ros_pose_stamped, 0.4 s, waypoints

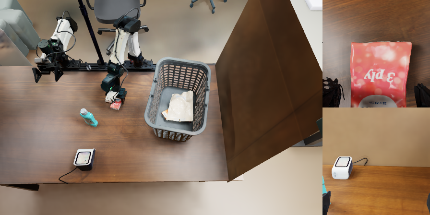R 246 -242 212, 100 9 1, 9 -100 -2, 104. L 282 128 32, 35 -7 -93, -24 -97 -2, 78. Camera 919 392 1192, -45 1 -89, 0 100 1
right_pose: {position: {x: 0.2460, y: -0.2418, z: 0.2119}, orientation: {x: -0.702, y: -0.026, z: -0.711, w: 0.039}}
right_gripper: {position: 0.1042}
left_pose: {position: {x: 0.2822, y: 0.1281, z: 0.0318}, orientation: {x: 0.976, y: -0.122, z: 0.182, w: 0.014}}
left_gripper: {position: 0.0776}

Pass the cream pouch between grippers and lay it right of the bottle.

right_pose: {position: {x: 0.2460, y: -0.2417, z: 0.2120}, orientation: {x: -0.702, y: -0.026, z: -0.711, w: 0.039}}
left_pose: {position: {x: 0.2780, y: 0.1527, z: 0.1790}, orientation: {x: 0.972, y: -0.119, z: 0.201, w: -0.001}}
